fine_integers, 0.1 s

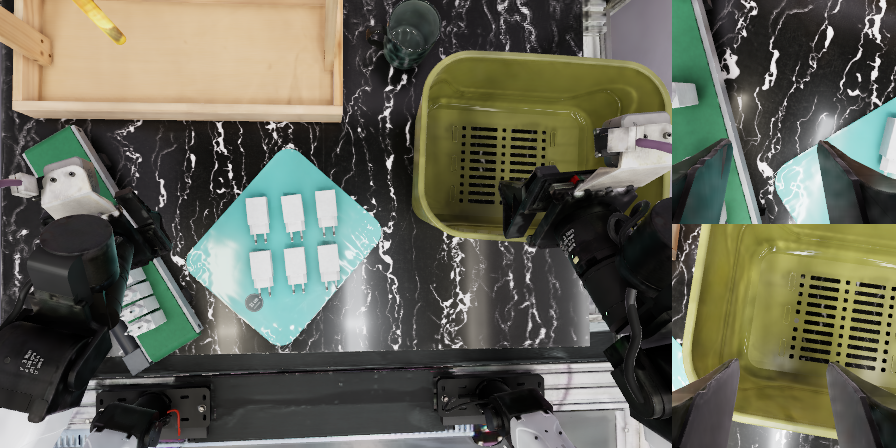R 363 -254 281, 78 6 -62, 8 -100 0, 57. L 331 269 170, 65 20 -73, 28 -96 0, 56. Camera 313 0 741, 1 -4 -100, -2 -100 4
36280,-25422,28128,-27945,-1075,-13449,5657,33125,26864,16956,-27968,-4042,-11013,5617

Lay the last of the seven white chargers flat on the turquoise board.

36293,-25432,28137,-27947,-1075,-13459,5564,32766,30244,17296,-29067,-4487,-8213,5638
